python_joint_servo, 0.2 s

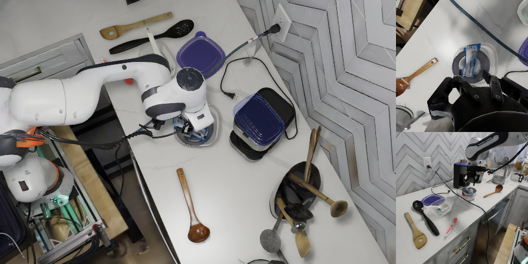R joints -6 0 -11 -117 0 118 32, 534 -157 125, 0 0 -100, 75 66 0, 60. Camera 322 -525 1366, 16 25 -95, 84 -54 0
arm.servo_j([-0.097, -0.003, -0.191, -2.035, 0.005, 2.064, 0.556])
arm.gripper.move(0.060)

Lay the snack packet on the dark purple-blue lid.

arm.servo_j([-0.092, -0.011, -0.188, -2.085, 0.003, 2.106, 0.595])
